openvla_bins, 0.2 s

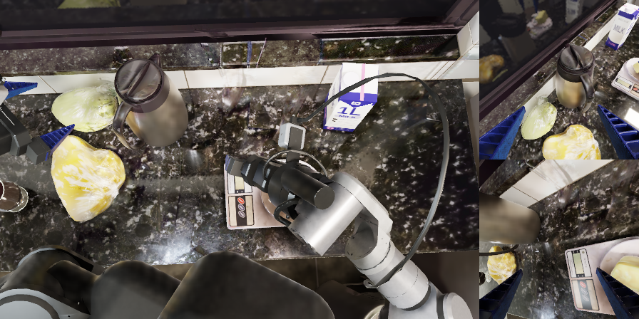R 23 7 929, -39 -32 86, 86 22 47, 103. L -333 -94 799, 59 -43 68, 69 72 -14, 103. Camera 1063, 0 -23 -97

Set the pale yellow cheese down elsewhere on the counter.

141 146 132 97 154 131 255 128 128 128 128 128 128 255
